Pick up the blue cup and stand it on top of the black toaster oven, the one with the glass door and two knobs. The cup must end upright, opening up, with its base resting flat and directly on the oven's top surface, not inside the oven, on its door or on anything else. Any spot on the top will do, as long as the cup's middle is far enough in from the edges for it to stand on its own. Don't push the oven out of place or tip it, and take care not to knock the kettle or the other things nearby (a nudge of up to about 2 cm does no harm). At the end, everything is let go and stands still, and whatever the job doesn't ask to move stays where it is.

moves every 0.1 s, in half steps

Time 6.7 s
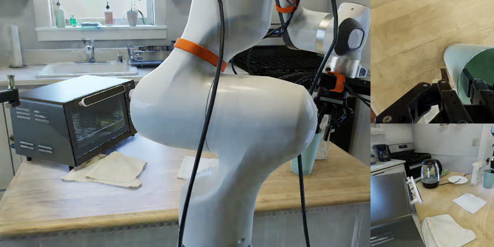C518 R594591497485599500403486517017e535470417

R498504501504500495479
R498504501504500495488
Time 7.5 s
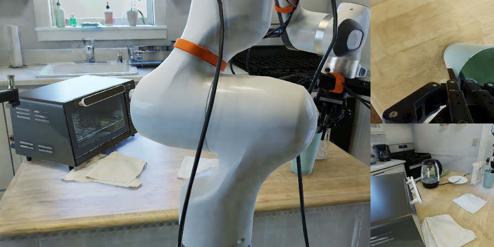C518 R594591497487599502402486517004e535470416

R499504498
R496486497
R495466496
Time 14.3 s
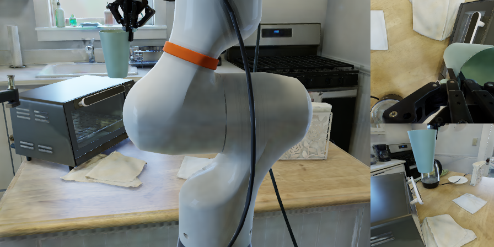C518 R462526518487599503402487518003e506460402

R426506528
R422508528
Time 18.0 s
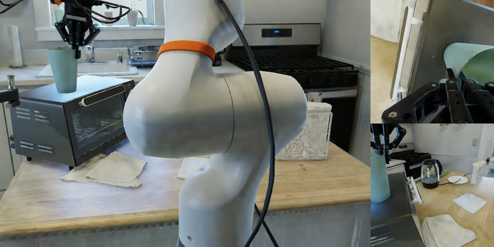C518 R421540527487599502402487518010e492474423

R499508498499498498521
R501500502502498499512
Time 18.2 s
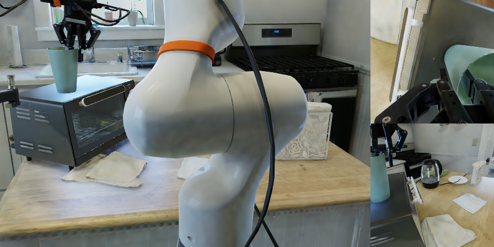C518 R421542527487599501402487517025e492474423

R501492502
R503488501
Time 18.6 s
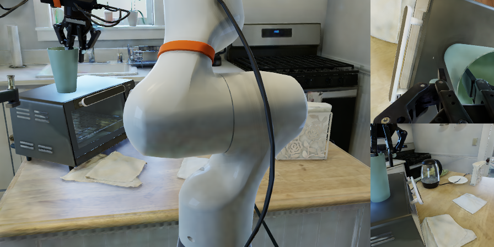C518 R421542527487599502402487517027e492474424

R504490498
R504492498
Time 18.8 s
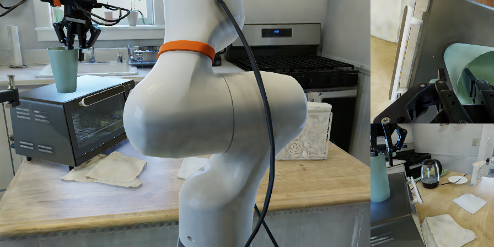C518 R421541527487599503402487517027e492474423

R504496498
hold
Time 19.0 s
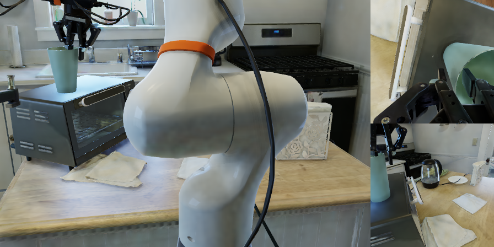C518 R421540527487599503402486517027e492474423

R507460496497500499540
R513420495497500499540
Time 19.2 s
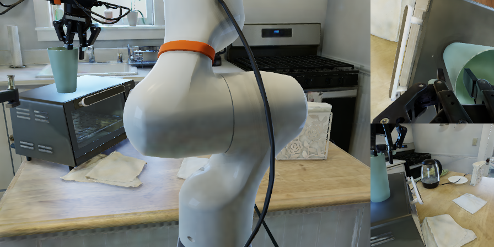C518 R421539527487599503402487517034e492474423

R530384475497500499540
R543364457497500499540
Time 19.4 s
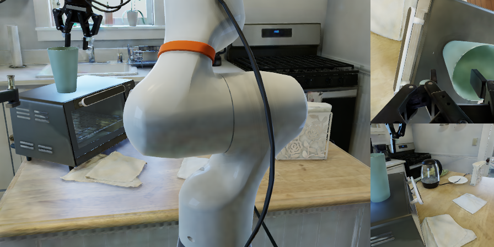C518 R423530526487599503402487517052e493472422

R536398461497500499540
R523440470496500502531
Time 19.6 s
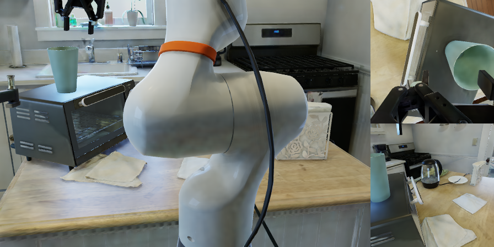C518 R426521523488599505402488516071e494470419

R509482484495500503522
R502508492493500504513
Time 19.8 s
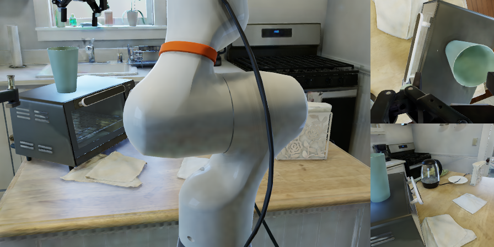C518 R426518523488599505402488516084e494469417

R501516493493500504500
R499514494493500504500
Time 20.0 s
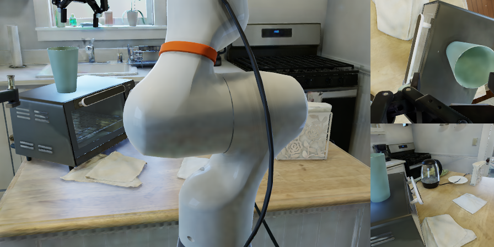C518 R427519522488599504402488517088e494469417

R498510496495500503500
R497504499
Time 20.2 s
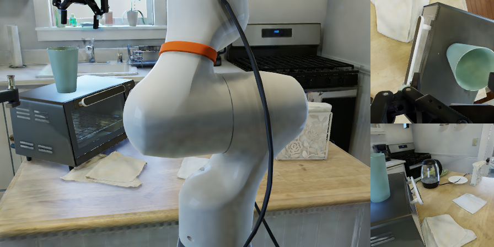C518 R427520522488599503402487517088e495469418

hold
hold
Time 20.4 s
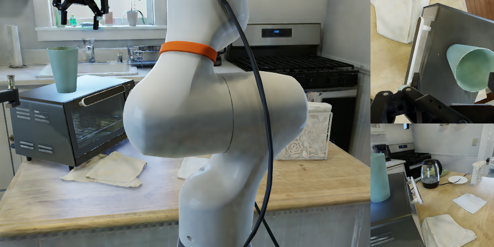C518 R427520522487599502402487517088e495469418

hold
hold
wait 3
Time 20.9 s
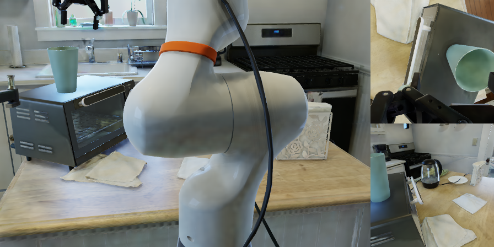C518 R427520522487599502402487517088e495469418

hold
hold
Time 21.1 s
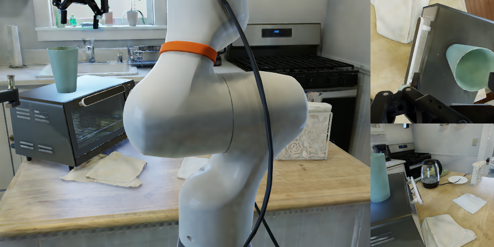C518 R427520522487599502402487517088e495469418

hold
hold
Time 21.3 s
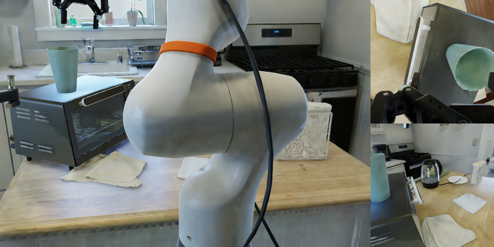C518 R427520522487599502402487517088e494470418

hold
hold
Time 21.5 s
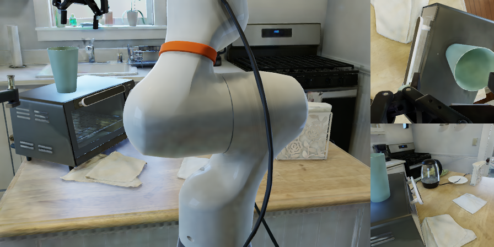C518 R427520522487599502402487517088e494470418

hold
hold
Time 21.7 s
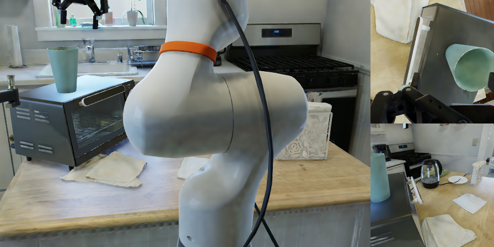C518 R426520522487599502402487517088e494470418

hold
hold
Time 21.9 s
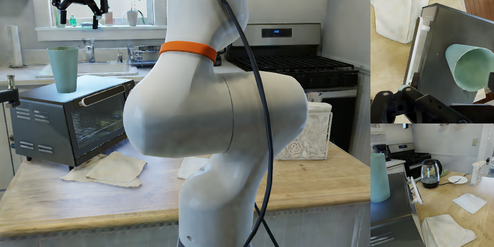C518 R426520522487599502402487517088e494470418

hold
hold
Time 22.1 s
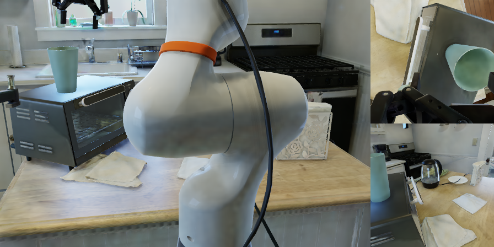C518 R426520522487599502402487517088e494470418

hold
hold
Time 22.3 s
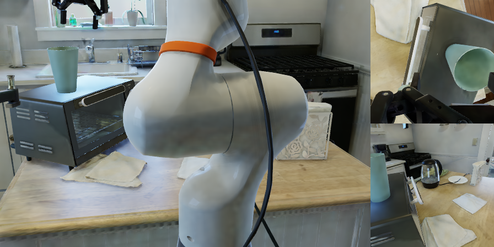C518 R426520522487599502402487517088e494470418

hold
hold
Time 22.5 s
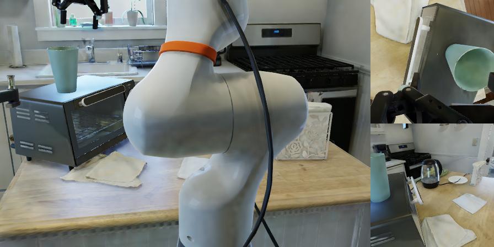C518 R426520522487599502402487517088e494470418

done
